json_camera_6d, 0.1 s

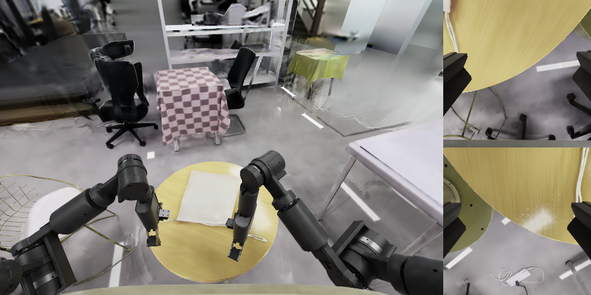R 65 332 657, -1 77 63, 42 -57 70, 78. L -225 305 693, 0 77 64, 13 63 -77, 78. Base. Camera 787, 0 -78 -63
{"right": {"position": [0.065, 0.332, 0.657], "rotation": [-0.906, -0.275, 0.323, 0.423, -0.571, 0.703], "gripper": 0.078}, "left": {"position": [-0.225, 0.305, 0.693], "rotation": [0.991, -0.087, 0.100, 0.133, 0.630, -0.765], "gripper": 0.078}, "base": [0.000, 0.000, 0.000]}

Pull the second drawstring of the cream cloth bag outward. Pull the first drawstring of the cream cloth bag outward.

{"right": {"position": [0.065, 0.332, 0.657], "rotation": [-0.906, -0.275, 0.322, 0.423, -0.571, 0.703], "gripper": 0.078}, "left": {"position": [-0.225, 0.305, 0.693], "rotation": [0.991, -0.087, 0.099, 0.132, 0.631, -0.764], "gripper": 0.078}, "base": [0.010, 0.001, 0.000]}
